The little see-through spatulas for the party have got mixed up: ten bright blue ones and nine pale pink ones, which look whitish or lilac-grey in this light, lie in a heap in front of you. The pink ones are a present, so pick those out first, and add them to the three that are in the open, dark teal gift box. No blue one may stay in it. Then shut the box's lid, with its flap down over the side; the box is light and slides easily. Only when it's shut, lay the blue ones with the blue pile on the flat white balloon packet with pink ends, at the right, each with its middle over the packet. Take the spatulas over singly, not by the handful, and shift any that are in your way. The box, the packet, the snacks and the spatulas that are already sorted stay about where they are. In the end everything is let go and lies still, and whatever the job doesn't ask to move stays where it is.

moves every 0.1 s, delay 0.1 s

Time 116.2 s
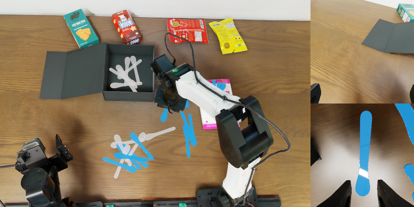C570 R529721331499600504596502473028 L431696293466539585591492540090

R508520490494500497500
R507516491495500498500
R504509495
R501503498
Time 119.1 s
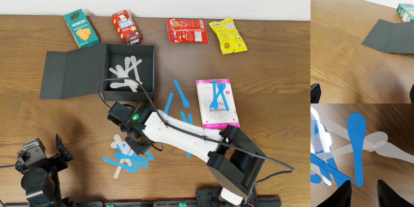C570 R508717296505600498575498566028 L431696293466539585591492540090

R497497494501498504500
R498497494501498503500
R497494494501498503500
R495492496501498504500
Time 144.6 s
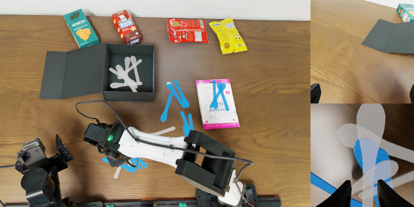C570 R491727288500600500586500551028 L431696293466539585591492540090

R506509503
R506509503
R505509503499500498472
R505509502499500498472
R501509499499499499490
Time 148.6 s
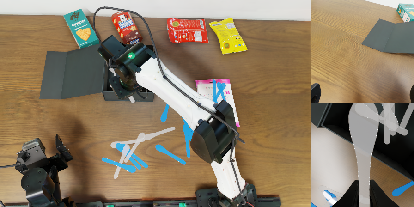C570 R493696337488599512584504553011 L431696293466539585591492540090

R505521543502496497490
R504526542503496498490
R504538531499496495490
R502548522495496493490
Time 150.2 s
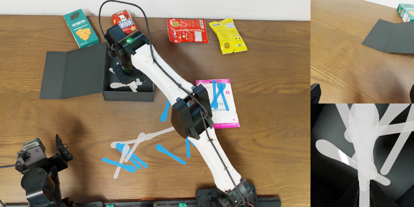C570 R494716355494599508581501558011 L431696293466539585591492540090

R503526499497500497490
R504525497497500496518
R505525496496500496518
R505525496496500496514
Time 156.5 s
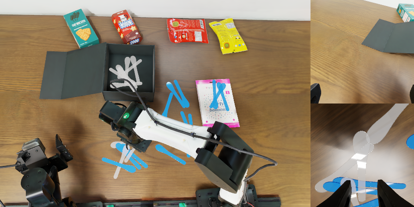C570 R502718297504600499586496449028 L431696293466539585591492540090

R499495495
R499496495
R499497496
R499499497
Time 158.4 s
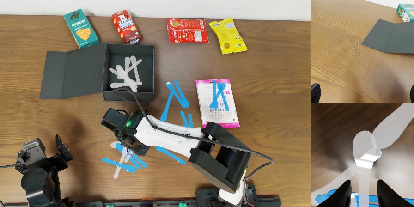C570 R501726296499600501586502449028 L431696293466539585591492540090

R504514498498500496500
R504513498498500496500
R503510499498500497473
R502506499499500498473
R506507497498500497490
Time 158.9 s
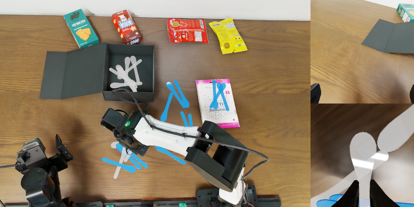C570 R500728297498600501586502449011 L431696293466539585591492540090

R506506497498500497490
R504495498498500497490
R502484499498500497490
R500462500
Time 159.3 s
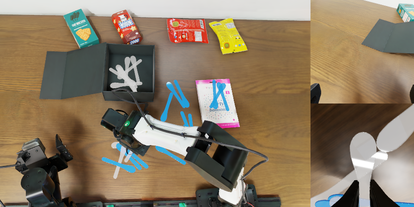C570 R502728295502600499586497449011 L431696293466539585591492540090

R488439508502500504490
R481424511505500508490
R480415512506500511490
R481435511507500512490
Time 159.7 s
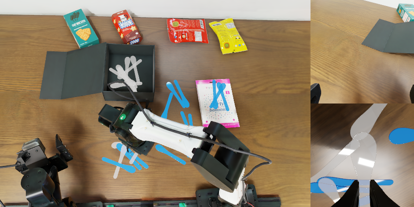C570 R505715294511599494585487449011 L431696293466539585591492540090

R484458510506500511490
R490476506504500508490
R492481505504500507490
R491481506504500507490
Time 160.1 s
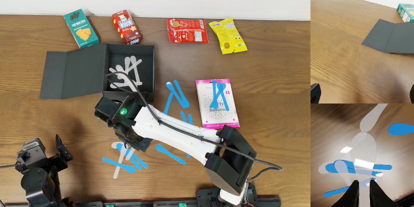C570 R502707295507600496585492449011 L431696293466539585591492540090

R491481506504500507490
R492482505504500506490
R494485504503500505490
R497492502501500503490
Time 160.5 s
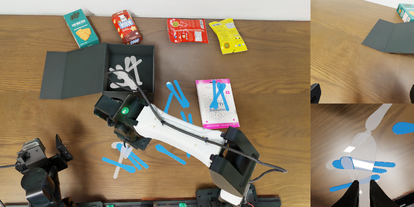C570 R501703296503600498586497449011 L431696293466539585591492540090

R499498501
hold
hold
R499490509501498500490
R498479518502495500490
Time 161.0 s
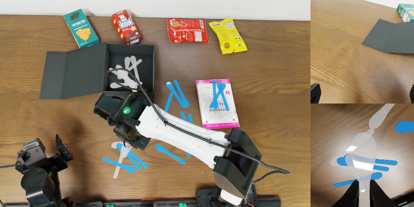C570 R500701296501600499586499449011 L431696293466539585591492540090

R496482530504492501490
R498494540506490501490
R501507543505489498490
R502513544505488496490
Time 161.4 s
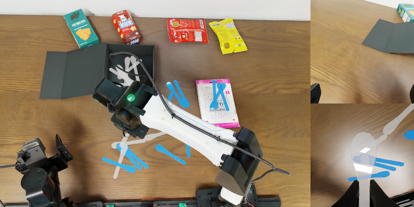C570 R497692304495600504588507454011 L431696293466539585591492540090

R500514546506488496490
R500513547507488497490
R500512547507488497490
R501512547507488497490
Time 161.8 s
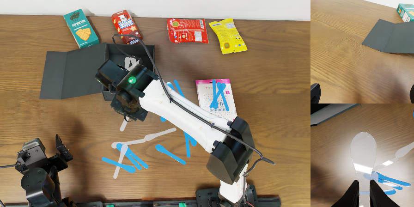C570 R496693317492599509592511463011 L431696293466539585591492540090

R500513547507489497490
R501514546506489497490
R501514546506489497490
R501515546506489497490
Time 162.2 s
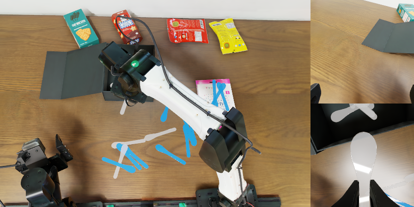C570 R494692331487598516595517473011 L431696293466539585591492540090

R500515546506489497490
R500515546506489497490
R500517545506488497490
R500519545506488497490
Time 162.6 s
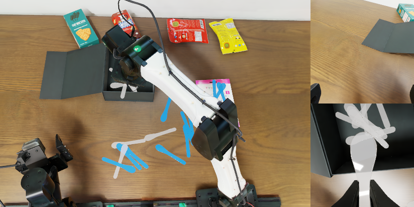C570 R492692345483596522597520484011 L431696293466539585591492540090

R500529540503487496490
R500538536500486494490
R501549523496487492490
R503556511493487490490
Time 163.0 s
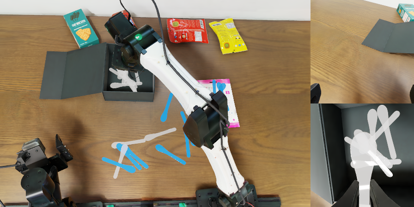C570 R491696358482595526598520496011 L431696293466539585591492540090

R504556503492489490490
R504550502493491492490
R505544501494493494490
R505533501495496496490
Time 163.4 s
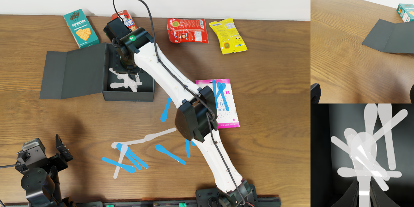C570 R491708360487597519599512505011 L431696293466539585591492540090

R505530501495497496490
R506533501495498496490
R506535501495498496490
R506534500495498496490
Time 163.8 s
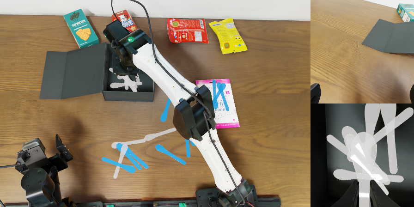C570 R490712360488598518599511508011 L431696293466539585591492540090

R507533499495498496490
R508535499495498496490
R508534498494499495490
R510535496493499495490
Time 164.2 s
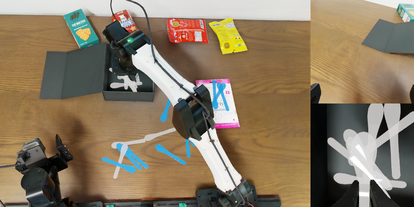C570 R490713361487597519599512510011 L431696293466539585591492540090

R510535496494500495490
R508529498495500496518
R509528497495500496518
R510527496495500496513
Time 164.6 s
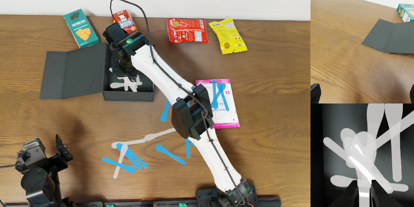C570 R490715361488598518599511510021 L431696293466539585591492540090

R510527496495500496500
R510527496494500496500
R510524496495500496500
R508522497495500496500
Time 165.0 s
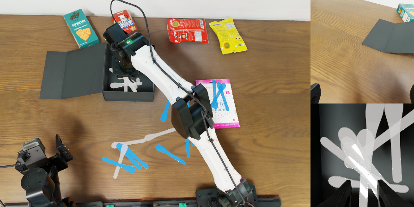C570 R490717361488598517599510510028 L431696293466539585591492540090

R506518497496500497500
R503511498
hold
R500498500
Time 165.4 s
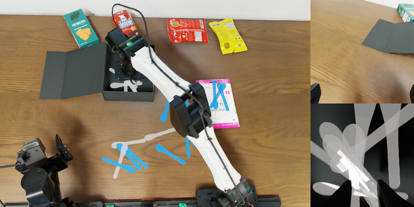C570 R492723360492599513599507509028 L431696293466539585591492540090

R500498500
R500497500
R500498500
R500497500
R500497500
R500497501
R499496501
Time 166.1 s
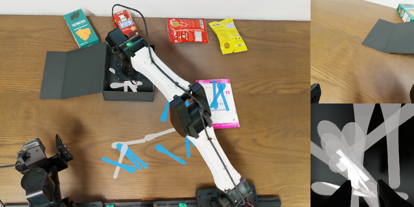C570 R492723359492599512599507509028 L431696293466539585591492540090

R499496501
R499496501
R499496501
R499496501
R499496501
R499497501
R499496501
R499497501
R499497501
R499476501505493501500
R499455502508485502500
R500439500511480502500
R501432498513477502500
R505447491510476500500
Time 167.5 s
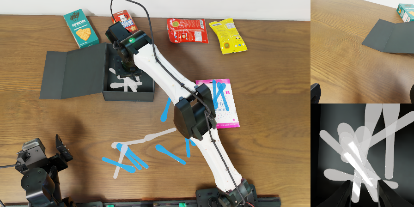C570 R492711360487597518597509522028 L431696293466539585591492540090

R509466483506475496500
R511485479501474493500
R511494476498473492500
R512498472496472491500
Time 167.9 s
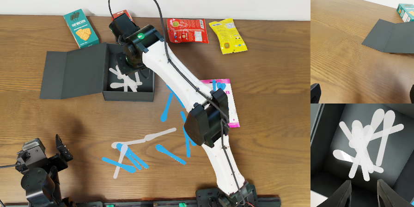C570 R495698356484596521589505544028 L431696293466539585591492540090

R512498470496472492500
R513497469497472493500
R513497468497472493500
R513498466496471493500
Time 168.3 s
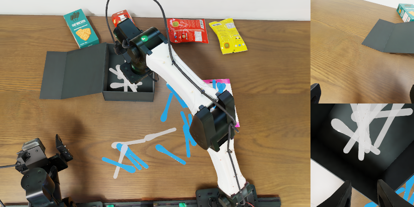C570 R500698348488599513576501566028 L431696293466539585591492540090

R513499466496471493500
R512501466495471493500
R511501465495471493500
R510503464495471493500
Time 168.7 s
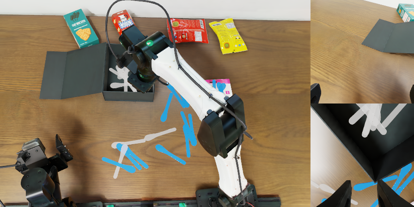C570 R506697339493600506556499583028 L431696293466539585591492540090

R511504464496471492500
R512506465497470494500
R513507467498470494500
R514510468499470496500
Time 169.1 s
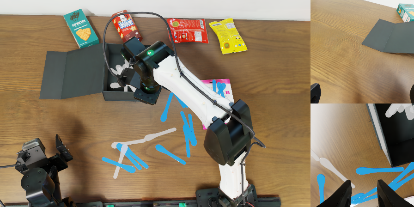C570 R511698329499600499532502595028 L431696293466539585591492540090

R512512470500470498500
R514514470501470498500
R514516470501469498500
R513516472500469498500
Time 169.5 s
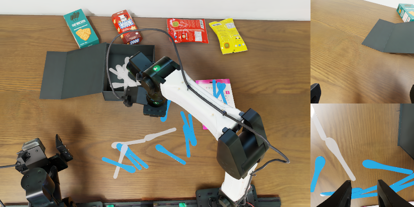C570 R515702320499600498506502600028 L431696293466539585591492540090

R512516474500469497500
R510519477500473497500
R509520479500477497500
R508517483500483497500
